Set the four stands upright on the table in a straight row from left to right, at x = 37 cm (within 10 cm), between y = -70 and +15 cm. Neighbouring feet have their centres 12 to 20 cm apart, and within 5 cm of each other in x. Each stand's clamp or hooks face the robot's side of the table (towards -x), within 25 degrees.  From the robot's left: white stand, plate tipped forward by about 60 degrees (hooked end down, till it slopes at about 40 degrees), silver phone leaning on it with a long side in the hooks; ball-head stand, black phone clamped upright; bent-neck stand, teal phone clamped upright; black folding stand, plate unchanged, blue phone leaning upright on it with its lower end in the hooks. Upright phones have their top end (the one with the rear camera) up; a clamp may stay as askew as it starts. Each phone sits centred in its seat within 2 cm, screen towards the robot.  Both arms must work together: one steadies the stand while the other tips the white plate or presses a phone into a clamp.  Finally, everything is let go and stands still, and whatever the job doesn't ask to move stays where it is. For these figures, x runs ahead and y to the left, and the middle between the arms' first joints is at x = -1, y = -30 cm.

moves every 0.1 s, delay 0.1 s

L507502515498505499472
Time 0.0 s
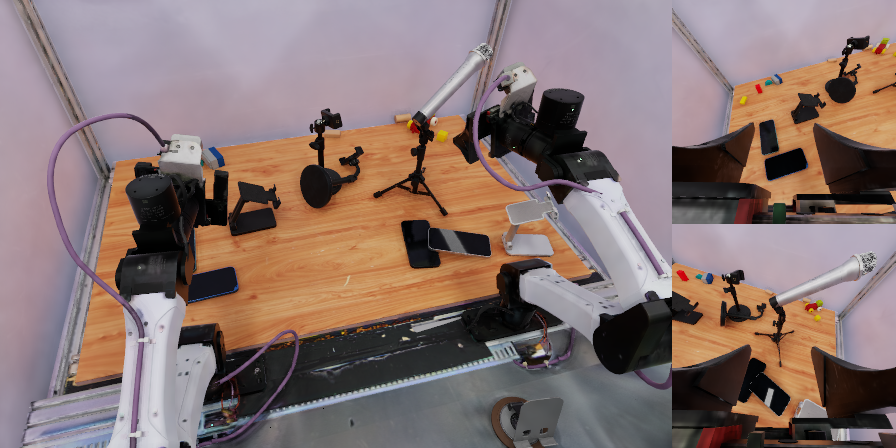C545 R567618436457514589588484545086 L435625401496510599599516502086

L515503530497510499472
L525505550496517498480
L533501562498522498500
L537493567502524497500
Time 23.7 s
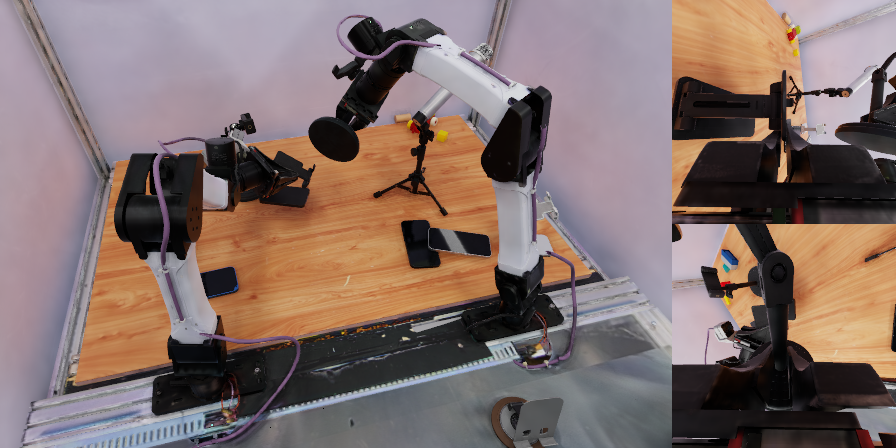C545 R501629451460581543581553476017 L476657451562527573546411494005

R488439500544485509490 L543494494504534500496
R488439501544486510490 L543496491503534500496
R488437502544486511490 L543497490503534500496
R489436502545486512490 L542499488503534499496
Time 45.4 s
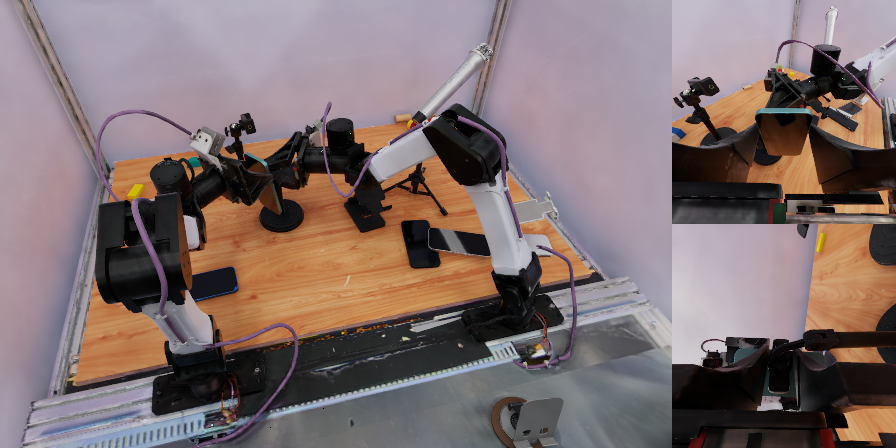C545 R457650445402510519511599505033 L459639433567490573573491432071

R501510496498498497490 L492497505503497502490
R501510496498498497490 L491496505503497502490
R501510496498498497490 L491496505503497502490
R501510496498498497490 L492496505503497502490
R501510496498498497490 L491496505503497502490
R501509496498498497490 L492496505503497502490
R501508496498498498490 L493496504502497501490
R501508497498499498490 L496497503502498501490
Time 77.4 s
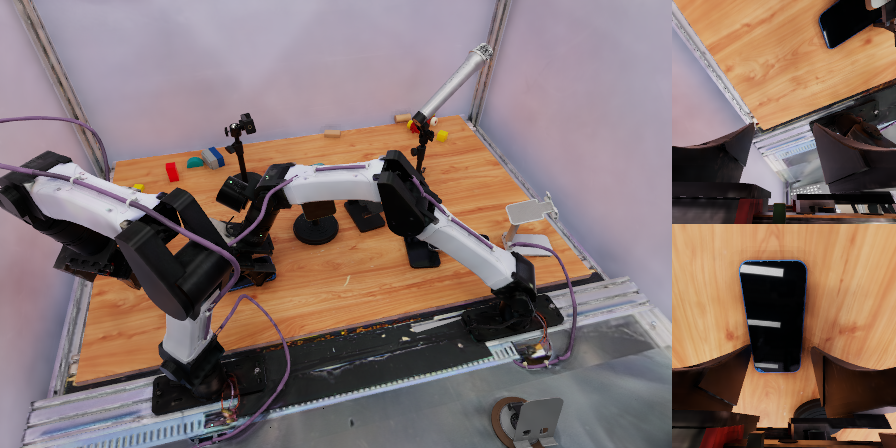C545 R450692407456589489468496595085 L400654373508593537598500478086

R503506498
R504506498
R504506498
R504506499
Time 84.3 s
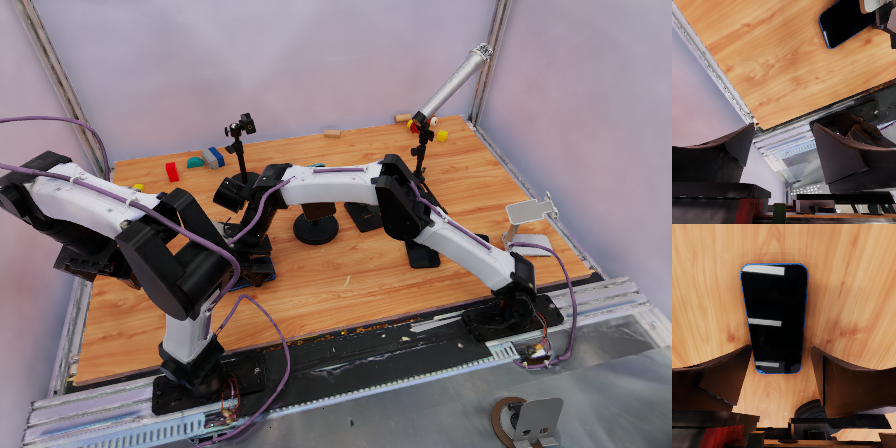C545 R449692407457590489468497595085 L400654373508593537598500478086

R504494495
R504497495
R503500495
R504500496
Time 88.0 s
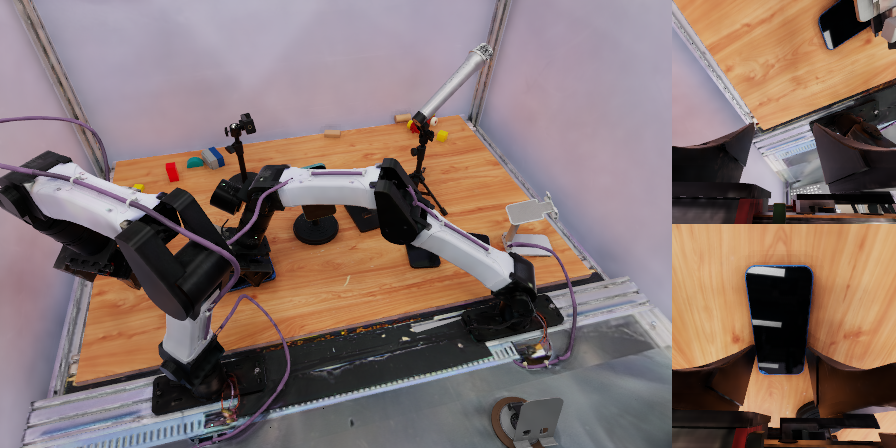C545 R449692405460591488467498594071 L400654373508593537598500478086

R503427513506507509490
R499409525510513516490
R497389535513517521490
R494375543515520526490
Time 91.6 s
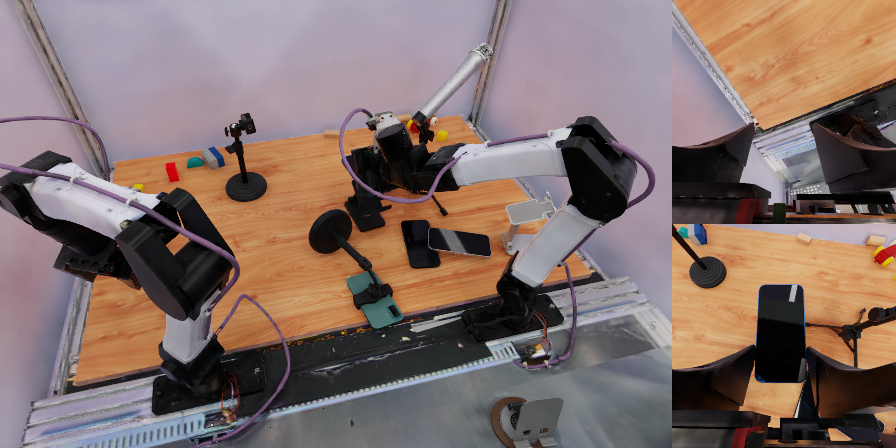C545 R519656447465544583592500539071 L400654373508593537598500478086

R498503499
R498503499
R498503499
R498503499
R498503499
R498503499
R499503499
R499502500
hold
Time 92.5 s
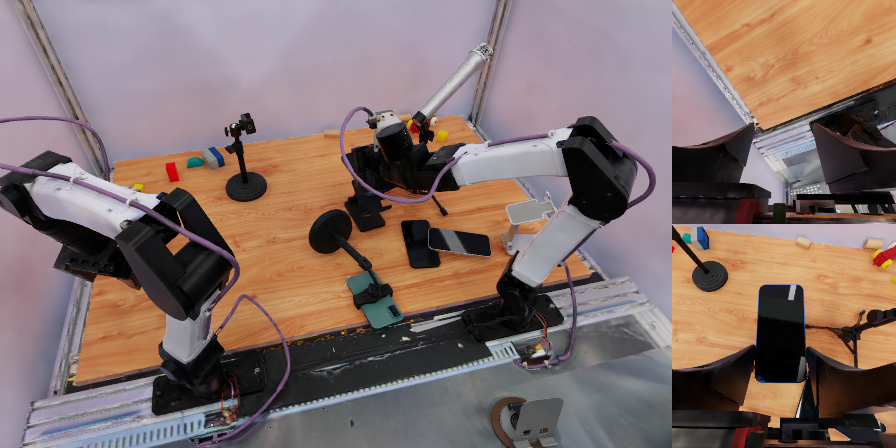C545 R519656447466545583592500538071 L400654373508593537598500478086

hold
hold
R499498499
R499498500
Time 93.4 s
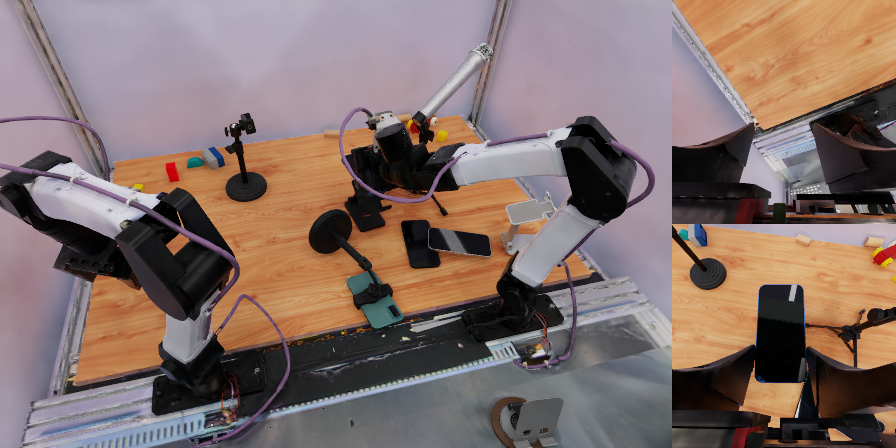C545 R519656447466545582592500538071 L400654373508593537598500478086

R501507504518501508490
R503509503523502509490
R501503504525502510490
R499496506526503512490
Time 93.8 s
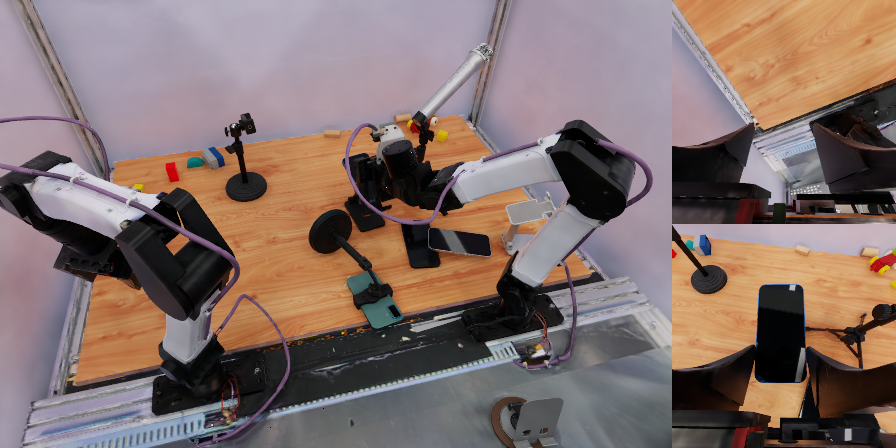C545 R519662447464534587592499539071 L400654373508593537598500478086

R500491507526503513490
R501487506526503514490
R503486504524503514490
R503485502522502513490
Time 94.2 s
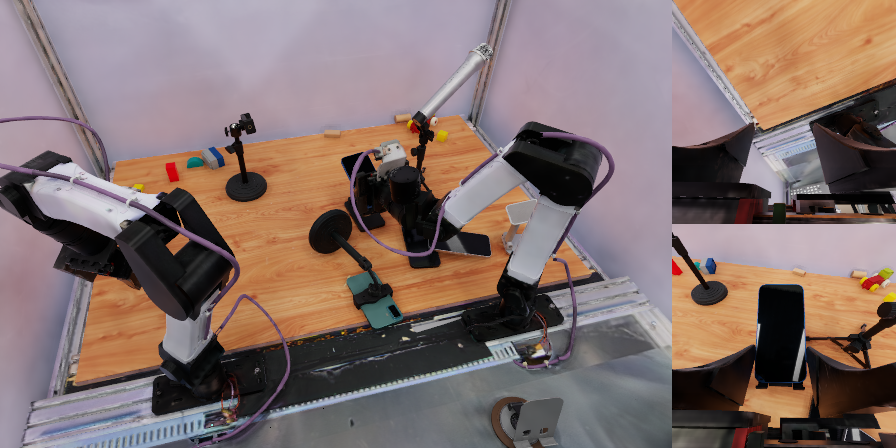C545 R518666449463514592593497538071 L400654373508593537598500478086

R504487500516502510490
R504491500510501507490
R504495499504501504490
R504502499500500502490
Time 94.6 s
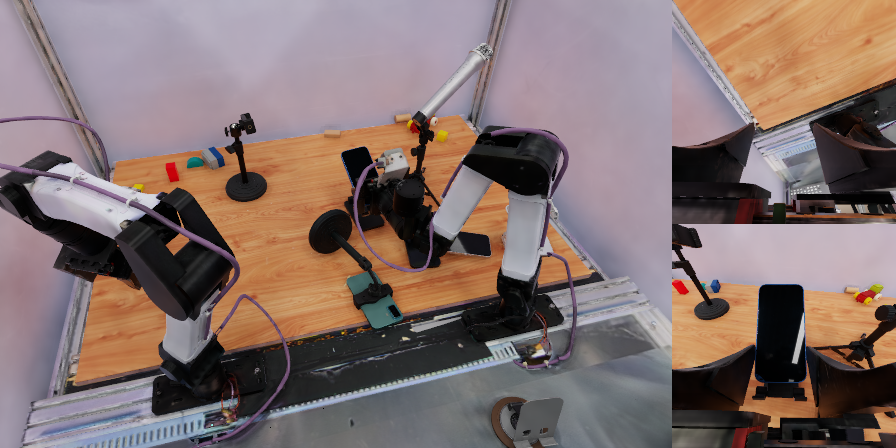C545 R518665451464499593593499536071 L400654373508593537598500478086

R505506499
R504506498
R504508495498500499490
R505510492497499498490
R507511491496500498490
R508512489495500497490
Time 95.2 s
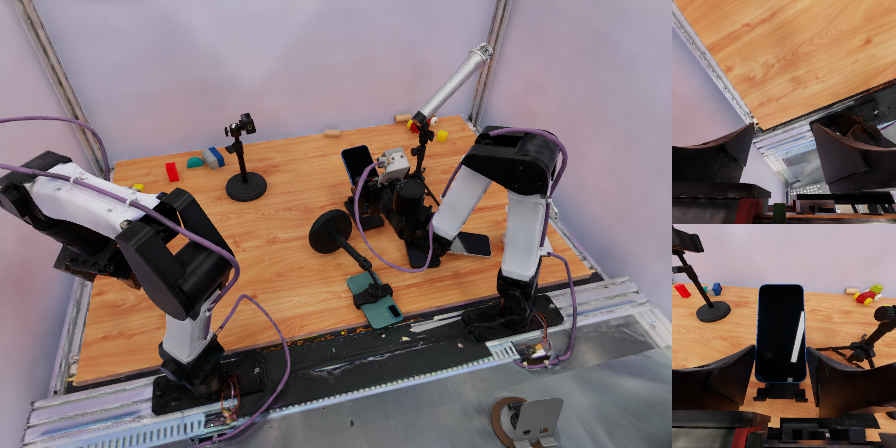C545 R518665451464500593593500536071 L400654373508593537598500478086

R508510490495500498490
R509510488495500498490
R509511487495499498490
R509510487496499498490
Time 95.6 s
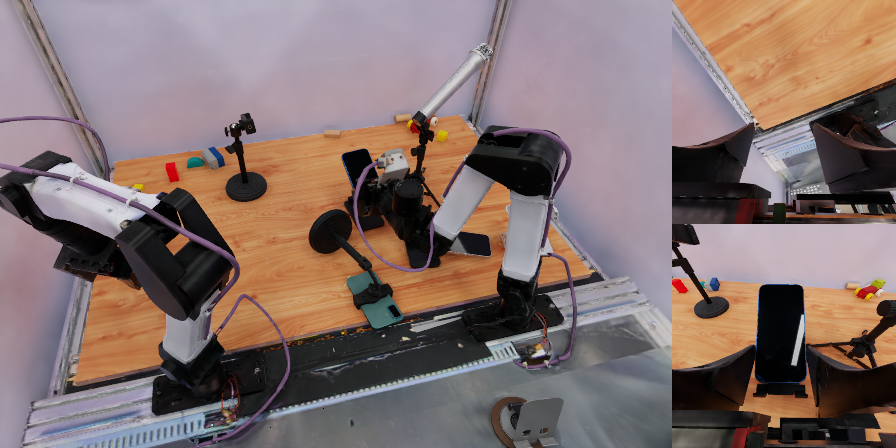C545 R518666450464503593593500536071 L400654373508593537598500478086

R509509489497500498490
R508509491497500498490
R508508491497500498490
R508508492498499498490
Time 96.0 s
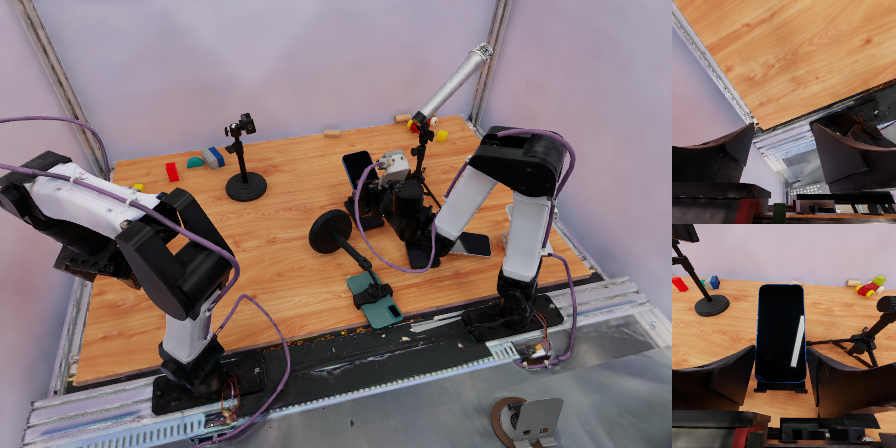C545 R518667449464504593593500536071 L400654373508593537598500478086

R508508492498499498490
R506507493
R503506496
R502504498
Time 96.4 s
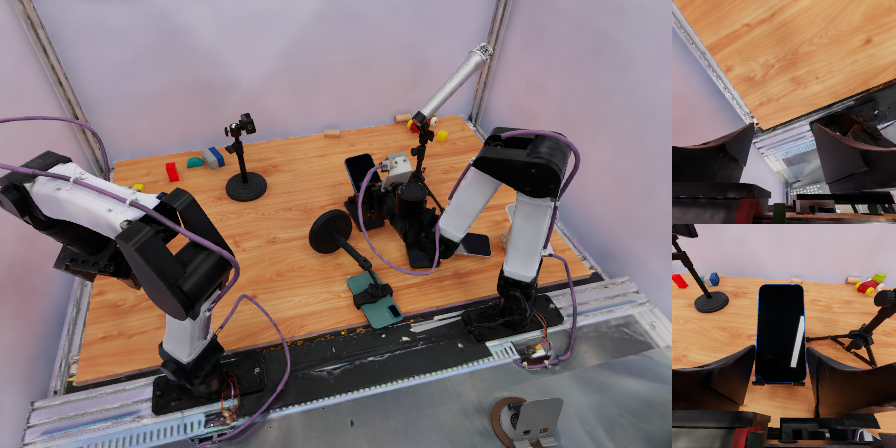C545 R520668448464505593593500536071 L400654373508593537598500478086

R501504499
R501504499
R501504499
R501504499
R501504499
R500503499
R500503500
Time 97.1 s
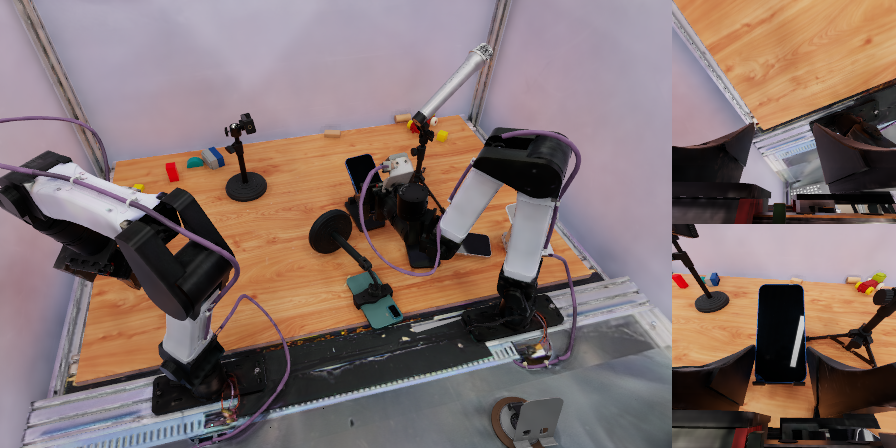C545 R520668447464505593593501536071 L400654373508593537598500478086

R500504500
R500503500
R500503500
R500503500
R500503500
R500503500
R500503500
R500503500
R500503500499500499515 L510503509503505503460
R500503500499500499515 L521506518506510505460
R500503500499500499514 L533510527509516508472
L538511532512519510500
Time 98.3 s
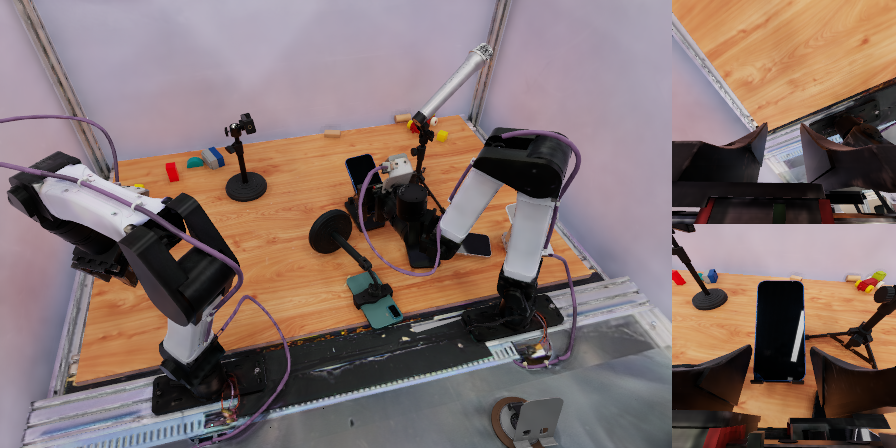C545 R521670447464508593593498536085 L406656376509592538595503469046

R499491499 L537511535514519511500
R500486497502500503500 L534511536515518510500
R501483494502500503500 L532511536516518510500
R502479492502500503500 L530511536516517510500
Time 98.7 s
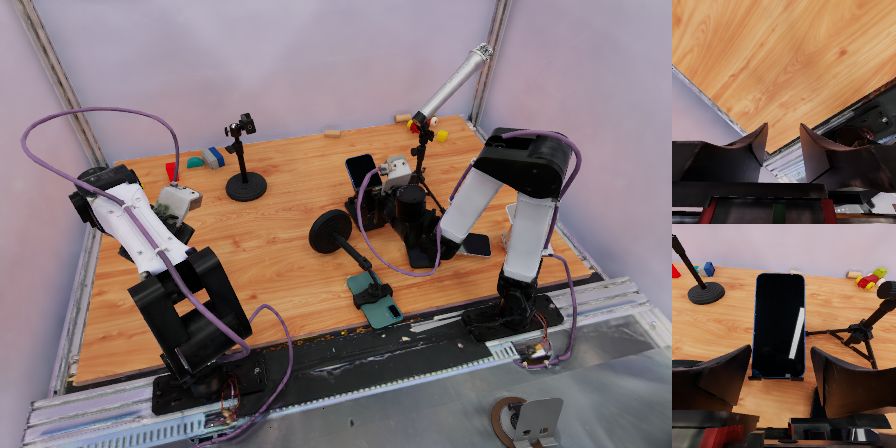C545 R521670446464509593593497536085 L419659383512589545585515449046

R506480484502501504500 L530511535517516510500
R511484477501502503500 L529509535518516511500
R524487479497508505500 L529508535518515511500
R534485487494514508500 L529506535519515511500
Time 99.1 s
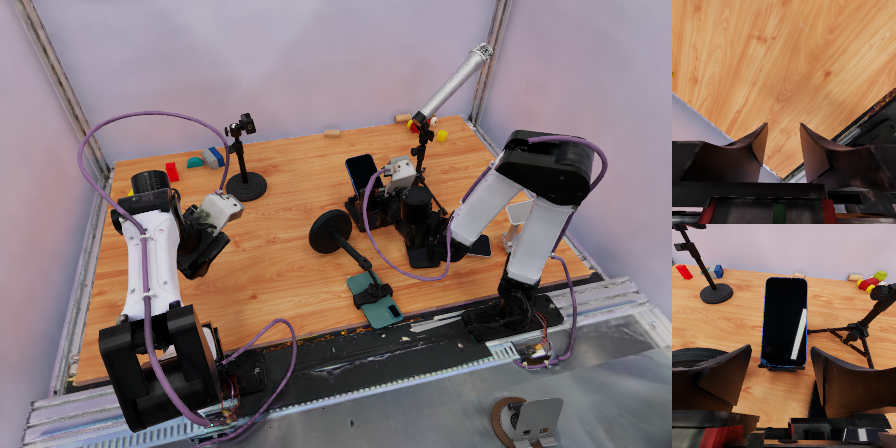C545 R521667440461509592592498539085 L432663390517583553569528433046

R543485500491521510500 L531506535520515511500
R547490506488524510500 L531505534521514510500
R548501509486525508500 L533503533522514510500
R548504512484526507500 L535500533523514509500
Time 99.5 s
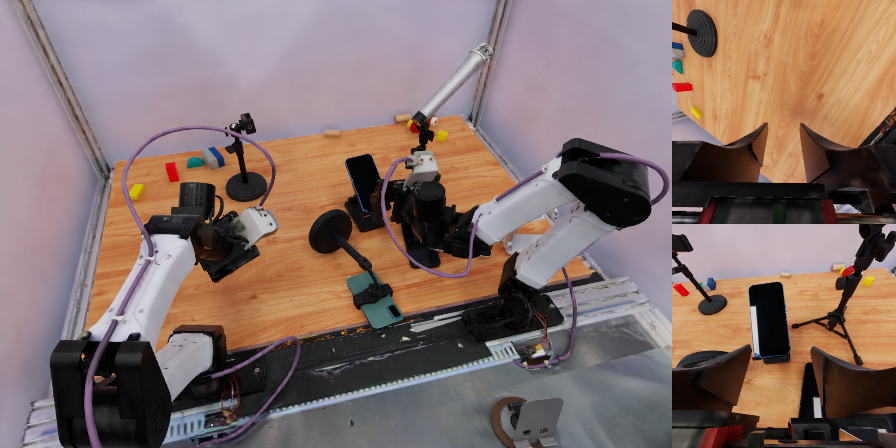C545 R533662438476514596597512523085 L447669396525577559545544423046

R547501515485527508500 L538499532524514508500
R546498514486527509500 L540497530525514508500
R547498511486526509500 L542496527526513507500
R548498508486526509500 L543494525526514507500
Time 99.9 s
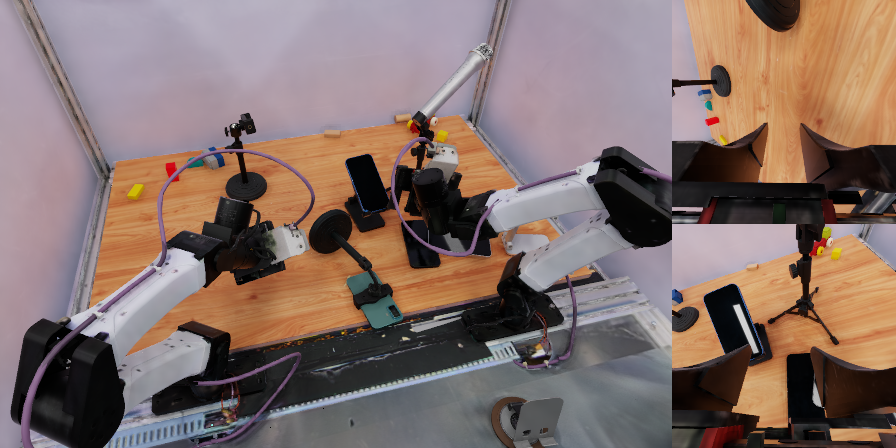C545 R545663441497528596598521497085 L461672400533569564524560423046

R547496505487526510500 L544493521526514506500
R546496503487525510500 L545491518527514506500
R544496500487525509500 L546488514528514505500
R542495498487524509500 L547486511529514504500
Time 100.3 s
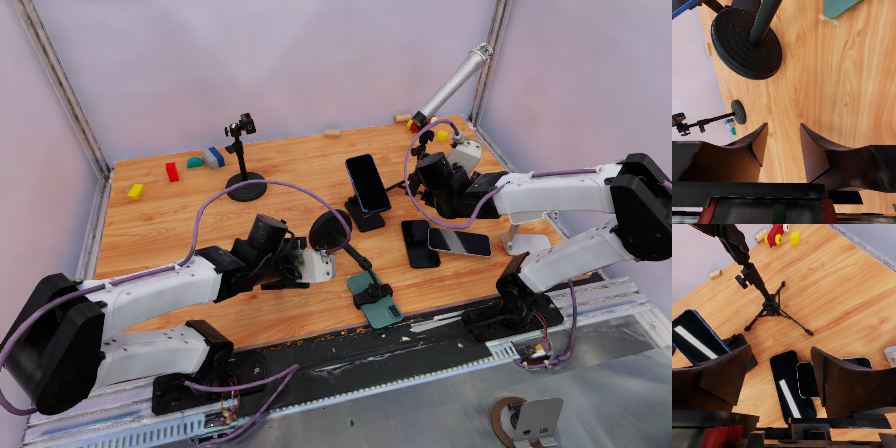C545 R558663443516539591593526473085 L474676400540564566504570429046

R540494495487524510500 L548482508529514503500
R539494493487524510500 L549481506528514502500
R538494491486524509500 L548480504528513501500
R536495489486524508500 L547480502527513500500
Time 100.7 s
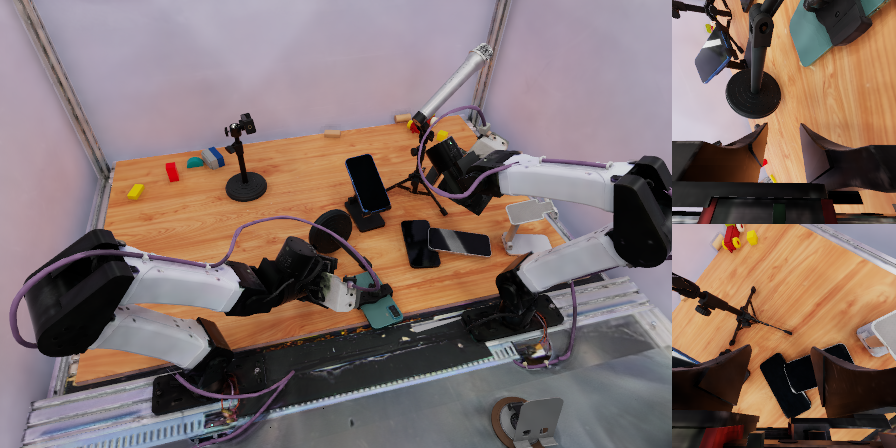C545 R569662442532552579580529448085 L489678398549556567483581444046

R534495487486524508500 L540481503524510498500
R534495485486524508500 L534480505522508497500
R533493484487524508500 L522478507517503494500
R531492484487524508500 L511477508513500493500
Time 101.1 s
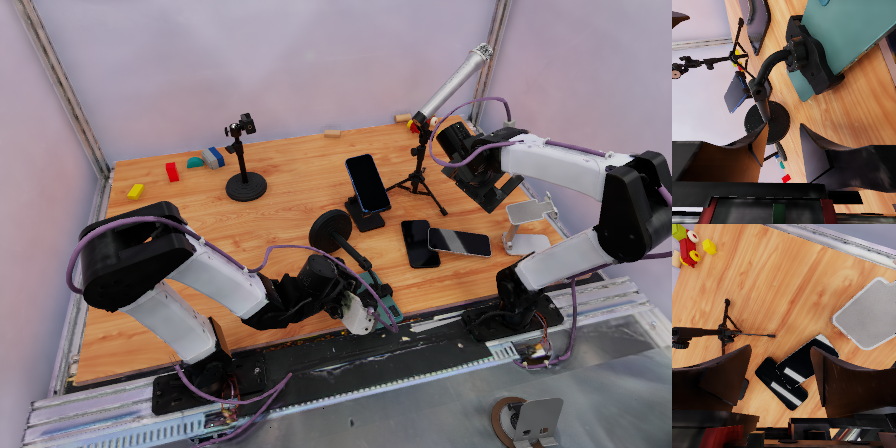C545 R580661439545567559561526425085 L502680396557548566469587463046

R529491483487524507500 L505477507510498492500
R528491482487524507500 L502480506508497493500
R527491480487524506500 L501484505506497494500
R527491479487524506500 L500486504505497494500
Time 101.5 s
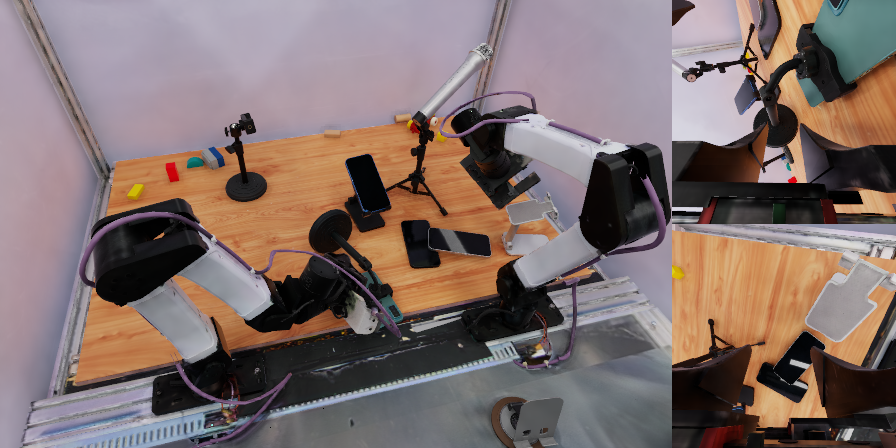C545 R588659435551576539539520410085 L503677397558544568471590467046

R526491478487524506500 L500488504504498495500
R525491478487524506500 L500491502503499496500
R524493478487523506500 L500494501502499497500
R524495478487522506500 L500496500
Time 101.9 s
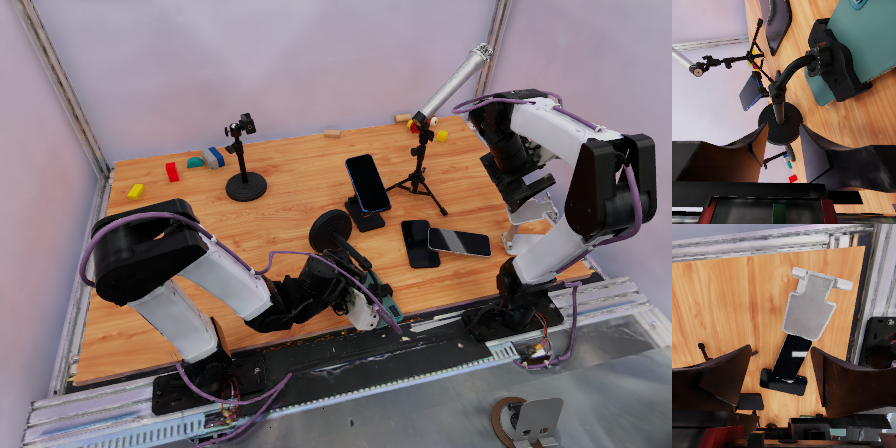C545 R596658430553583517515511402085 L503675398559540571475592470046

R521497481489519505500 L500498500
R518498483491515504500
R511497489494509502500
R506495493496505501500
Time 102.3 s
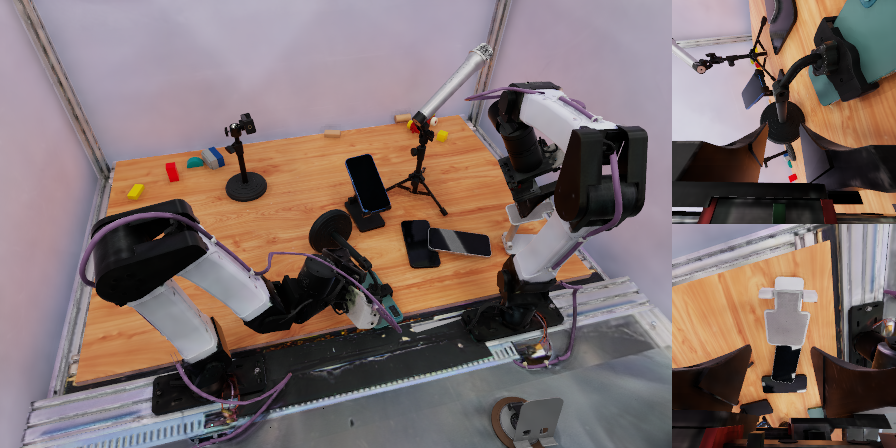C545 R601659426550587500497502400085 L503674398559538571476592470046

R503494496498503500500
R503493498
R504493498
R504493498
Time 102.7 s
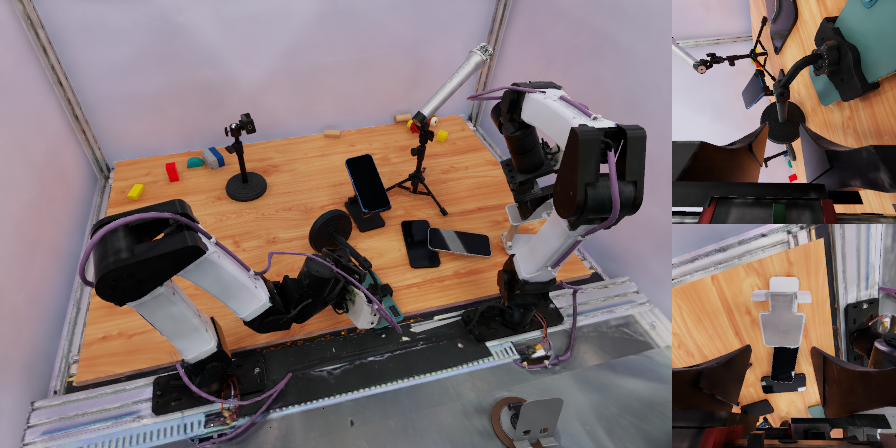C545 R601659425549587498496500400085 L503674398559538572476592470046

R504494498
R503497498
R502499498
hold
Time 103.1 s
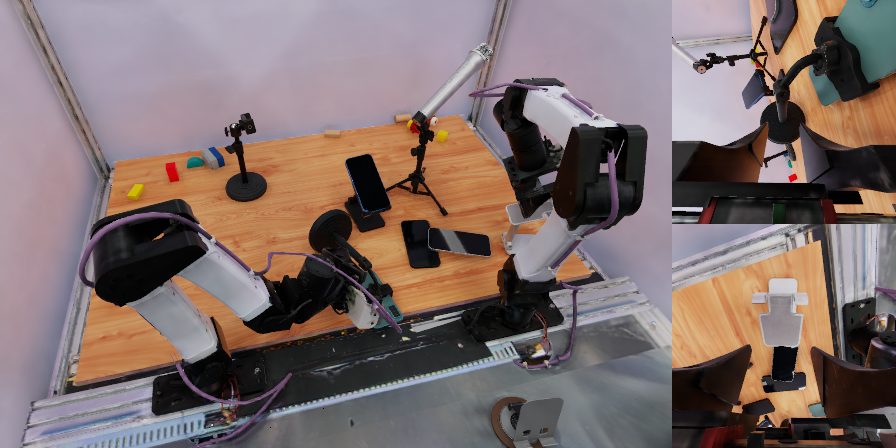C545 R602658425549587497495500400085 L503674398559538572476592470046

hold
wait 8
R507507501 L507503507
R512514502500499498500 L512505513500499500500
R512515502 L513505514
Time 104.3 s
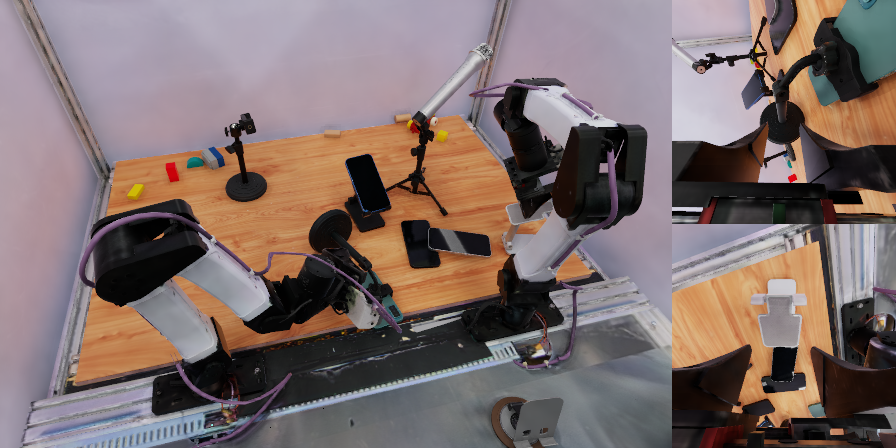C545 R603658425550587497493500400085 L503677398558540570474591469046

R511518500499498498500 L517498518502499498500
R509516501500497499500 L519487520504499494500
R508515501 L519485520505499494500
R507514500500497499500 L517487518504499495500
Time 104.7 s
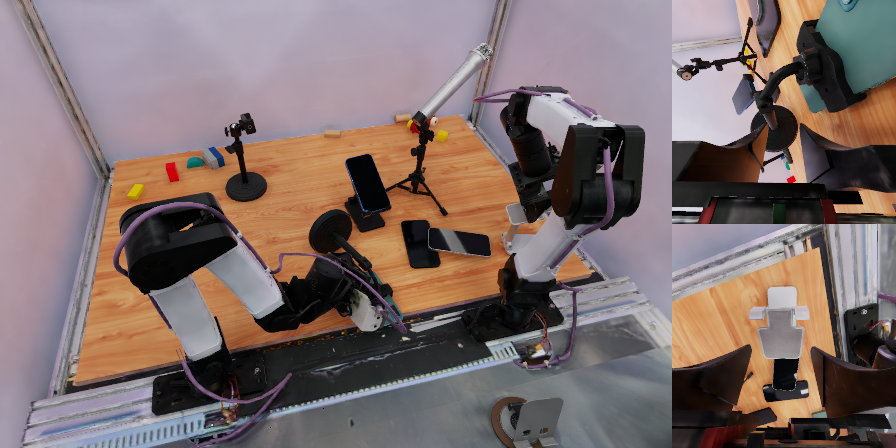C545 R606663425550586496492500400085 L505680401557543570473590467046

R506512501500497499500 L515489517504499496500
R505511500 L514489516504499496500
R505511500 L514489516504500496500
R505512499 L514491517504500497500
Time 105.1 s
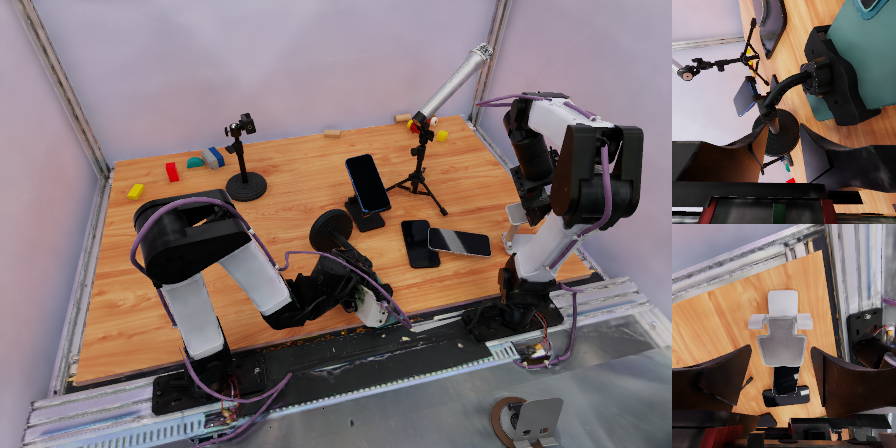C545 R608665425551586496492500400085 L507680402557542571474591468046

R505513498 L513492517503500497500
R504510498 L512493515503500498500
R502507499 L510491511503500498500
R501505499 L509490510503500498500
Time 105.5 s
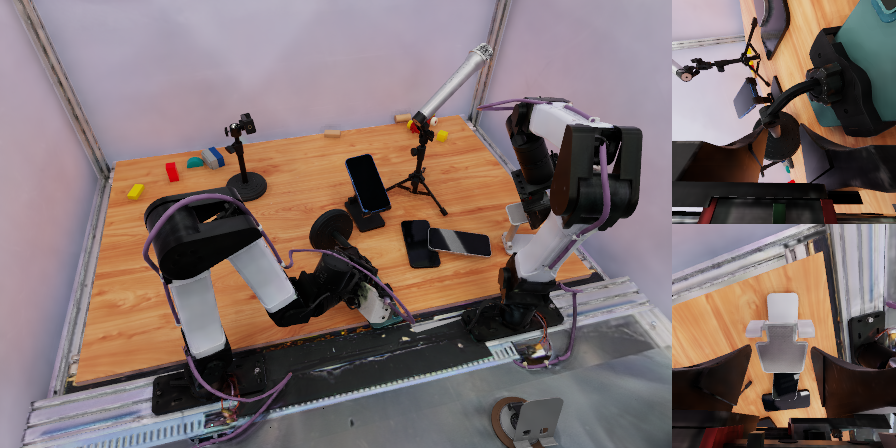C545 R609667425551586496493500400085 L509680405557541571474591468046

R500505498 L508490510503500498500
R500505498 L508490509503500498500
R500505497 L508491509503500498500
R500503498 L507492508503499498500
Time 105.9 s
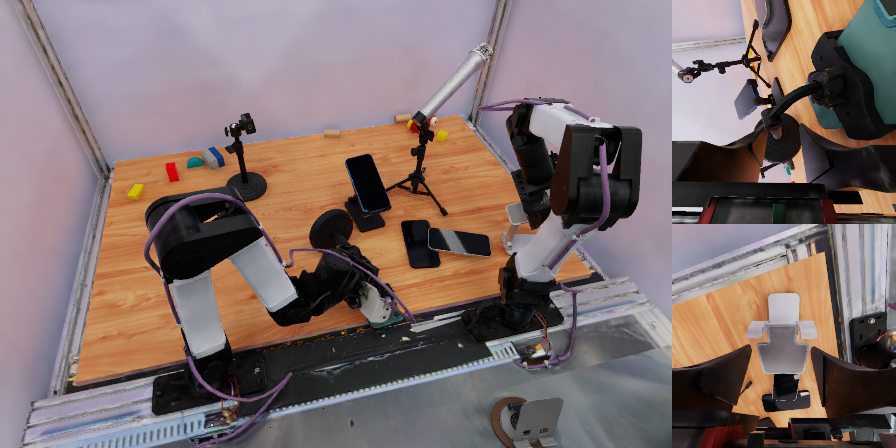C545 R609668425551586496494499400085 L510679405558540571475592469046

L504495505
L502497503
L500497502
L499498501
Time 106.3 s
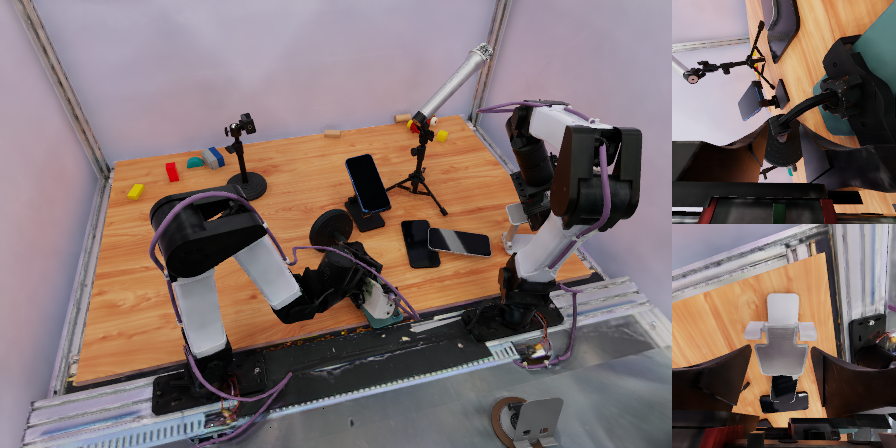C545 R609668425551586497495500400085 L511678407558539572476592470046

hold
hold
hold
hold
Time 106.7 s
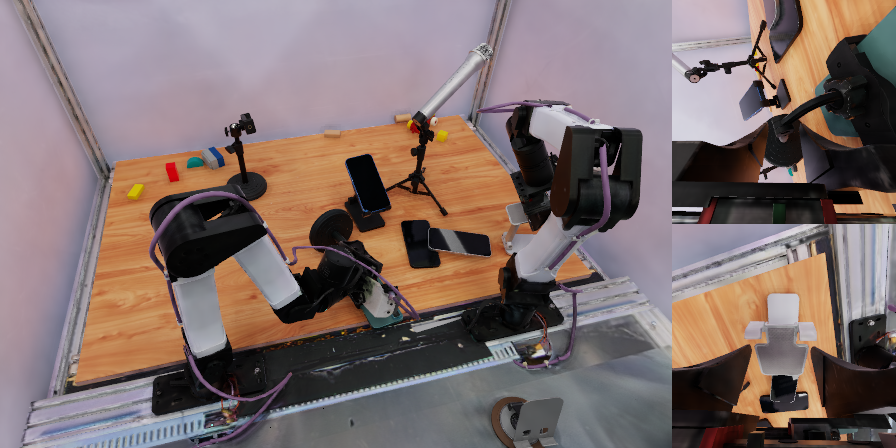C545 R609668425551586497495500400085 L511678407558538572476592470046

L499501500500500500460
L499501500500500500460
L499501500500500500467
L499501500500500500481
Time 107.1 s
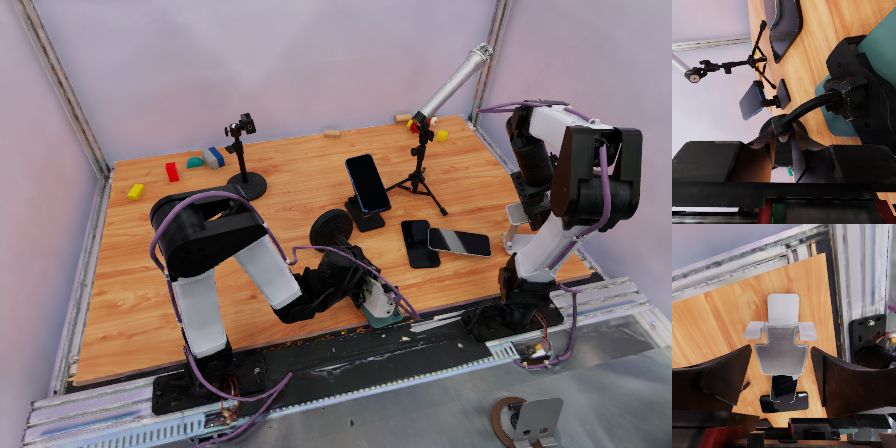C545 R609668425551586497495500400085 L511678407558538572476593470020

L499500500500500500481
L499500500500500500481
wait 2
L498492502495501498490
L496484504491502495490
L494477507485502493490
L494472509482502490490
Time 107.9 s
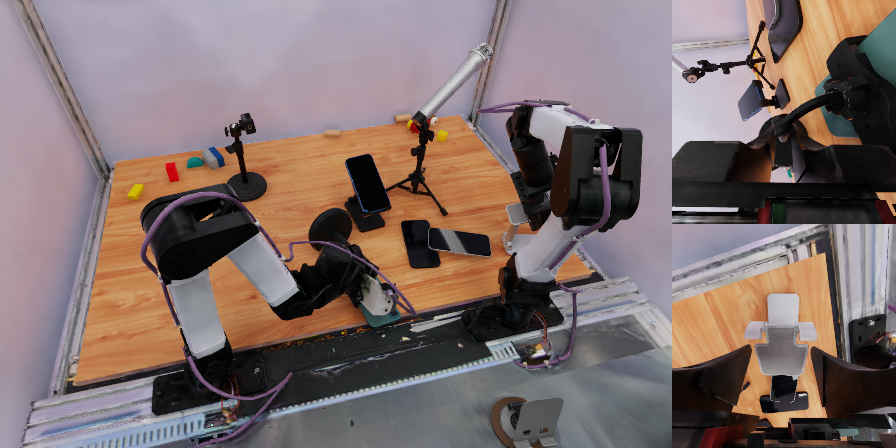C545 R609668425551586497495500400085 L510677407559541570476591466020

L499470510481503488490
L503468508482505487490
L504468508482506486490
L504468508483506485490
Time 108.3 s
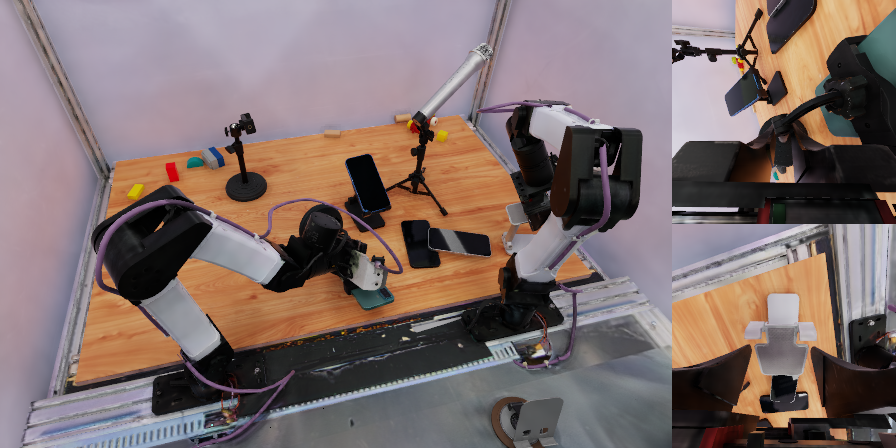C545 R609668425551586497495500400085 L505673412561551560483583447020

L504468509483506485490
L504469509483507484490
L504469509483507484490
L503470509483507484490
